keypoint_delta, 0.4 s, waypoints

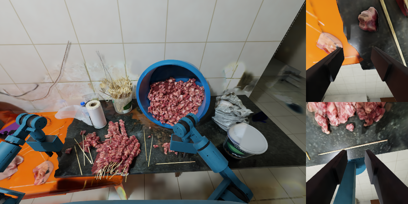R 165 710 392, 0 100 1, 99 1 -15, 31. L -567 735 406, 0 100 0, 100 0 -3, 48. Base. Camera 798, 0 63 77, 100 -1 0

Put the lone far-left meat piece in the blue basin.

R500500500496500501505500499 L500500500496500500505500500 B519494498
